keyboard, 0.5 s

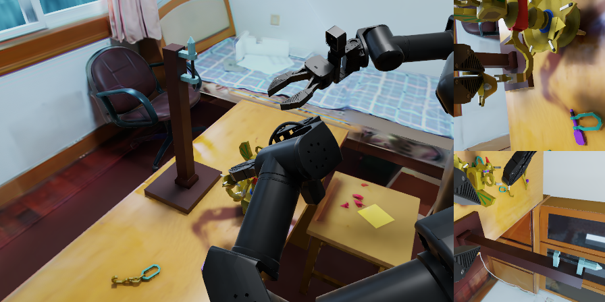R 139 449 822, -84 37 -39, -48 -19 86, 58. L 22 542 616, -60 63 48, -65 -3 -76, 7. Camera 760, 0 61 79, 100 0 0

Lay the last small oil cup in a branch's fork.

L> d7 f8 w1 q1 x7
